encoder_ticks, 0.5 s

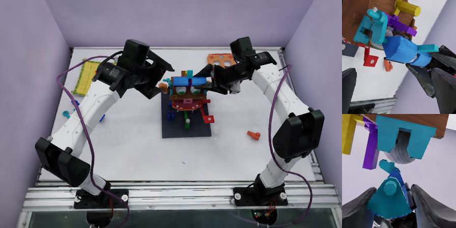R joints 16 101 97 -59 -39 109, 363 -63 252, 16 70 -69, -97 -1 -24, 38. L joints -30 87 96 -52 2 -78, 342 62 300, 61 -39 -69, 48 -51 71, 81. Camera -164 54 954, 49 -2 -87, -2 -100 1
2225,3194,3147,1381,1604,3286,38,1703,3042,3141,1461,2069,1157,81

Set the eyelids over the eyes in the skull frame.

2228,3188,3115,1413,1609,3287,0,1703,3042,3141,1461,2069,1157,82
